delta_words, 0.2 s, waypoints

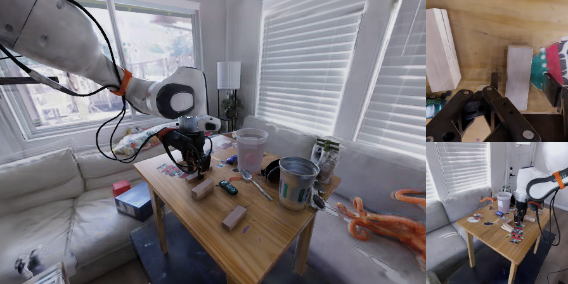R -70 341 529, -1 100 0, -68 0 74, 55. Camera 356, -1 38 92, 100 2 0

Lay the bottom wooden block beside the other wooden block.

R up 1 near 4 tipright 1 open 1
